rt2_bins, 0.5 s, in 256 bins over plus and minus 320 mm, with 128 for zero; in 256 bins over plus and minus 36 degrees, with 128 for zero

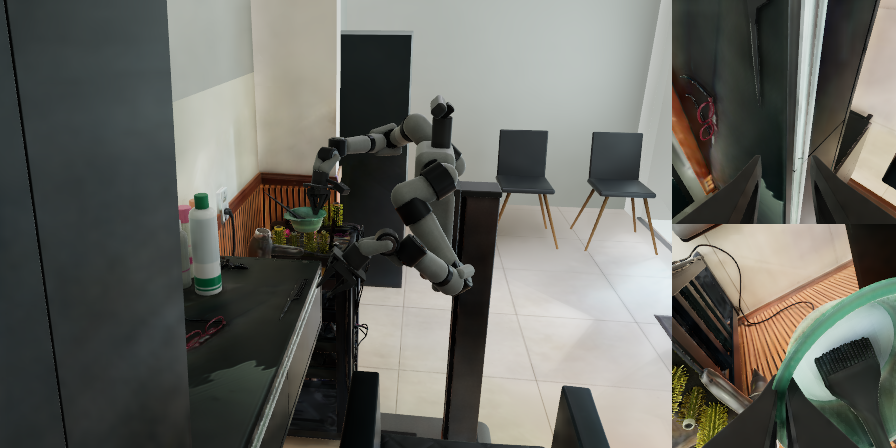R 380 -49 254, 10 23 -97, 41 88 25, 4. L 262 510 249, 66 18 -73, -74 0 -67, 31. Camera 54 1790 891, 13 -93 -34, -99 -14 0

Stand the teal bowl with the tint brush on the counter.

0 129 129 129 128 126 129 255 129 128 130 130 127 125 162
